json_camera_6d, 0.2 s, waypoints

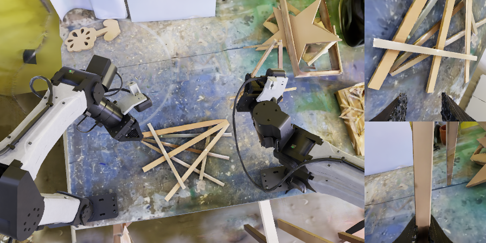R 181 -116 720, -15 -84 52, 96 -1 26, 8. L -125 33 726, 50 47 73, 55 49 -68, 33. Camera 820, 0 -20 -98
{"right": {"position": [0.181, -0.116, 0.720], "rotation": [0.214, -0.546, -0.810, 0.965, -0.013, 0.263], "gripper": 0.008}, "left": {"position": [-0.125, 0.033, 0.726], "rotation": [0.673, -0.740, 0.013, 0.548, 0.486, -0.681], "gripper": 0.033}}

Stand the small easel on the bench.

{"right": {"position": [0.183, -0.109, 0.731], "rotation": [0.198, -0.564, -0.802, 0.967, -0.021, 0.254], "gripper": 0.000}, "left": {"position": [-0.125, 0.033, 0.726], "rotation": [0.673, -0.739, 0.013, 0.547, 0.486, -0.682], "gripper": 0.034}}
